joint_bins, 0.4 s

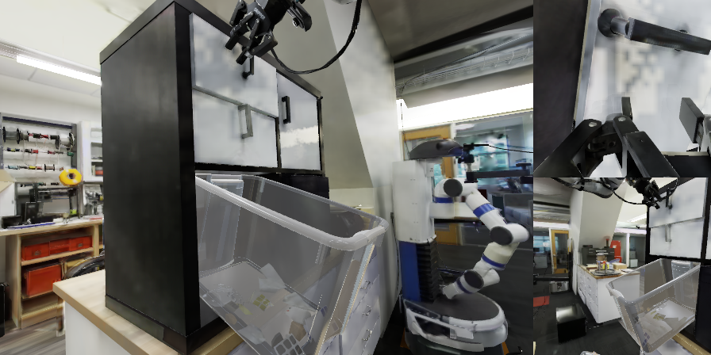R joints 2 7 6 -75 -13 140 -86, 759 82 675, 85 -1 -52, -51 -16 -84, 47. Camera 376 521 337, 57 -82 4, -82 -57 -5

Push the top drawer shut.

128 131 128 132 128 127 128 136
